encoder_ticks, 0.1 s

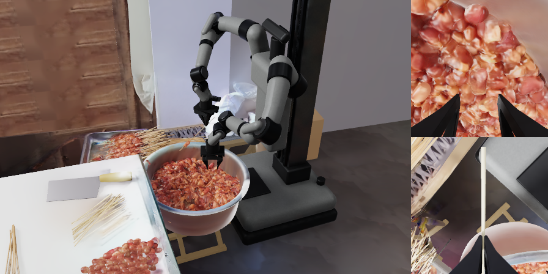R joints -71 69 -91 -129 -85 -58 -28, 228 -171 458, -1 0 -100, -66 75 1, 2. L joints -51 40 -91 -126 -21 61 -56, 277 48 379, 0 0 -100, -94 35 0, 39. Camera 825 1505 1601, -28 -78 -56, -94 33 0
1238,2836,1012,576,1077,1382,1725,2,1471,2503,1016,619,1806,2746,1412,39

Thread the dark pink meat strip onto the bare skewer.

1238,2836,1012,576,1077,1382,1725,0,1480,2493,1017,632,1802,2742,1414,40
